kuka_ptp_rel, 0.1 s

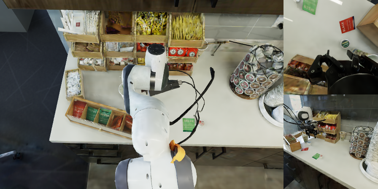R joints 37 28 -33 -94 14 118 -24, 662 105 103, 0 -3 -100, -41 91 -3, 76. Camera 126 120 1112, 45 4 -89, 10 -100 1

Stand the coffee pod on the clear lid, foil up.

PTP_REL {A1 -0.57, A2 -0.74, A3 1.11, A4 -0.77, A5 -0.75, A6 0.46, A7 -6.24}
GRIP(76.3)
